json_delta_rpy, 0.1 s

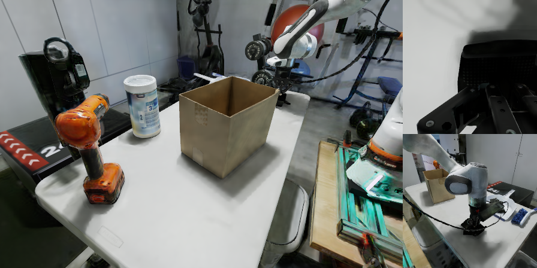R 424 -333 27, -1 1 -100, -100 5 1, 13. Camera 298 749 439, 39 -73 -56, -87 -49 3

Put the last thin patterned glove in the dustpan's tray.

{"arm": {"position": {"x": 0.3, "y": 0.0, "z": 18.0}, "grip": 0.00}}
